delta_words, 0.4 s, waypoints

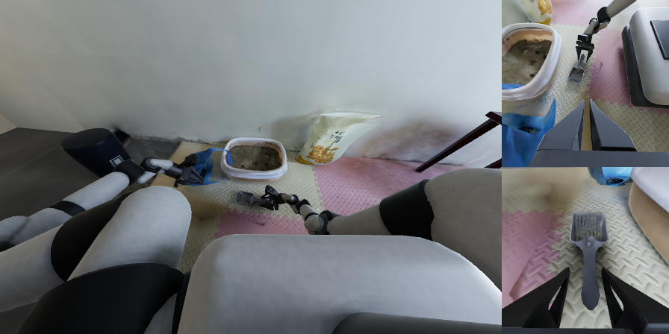R 78 733 423, -82 54 16, 19 0 98, 52. L -210 487 376, 73 68 5, 7 0 -100, 9. Base. Camera 764, 1 72 69, 100 -1 0

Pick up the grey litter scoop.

R left 1 down 9 away 1 tipaway 0 close 40 L left 1 up 2 tipaway 0 close 1 B500500500
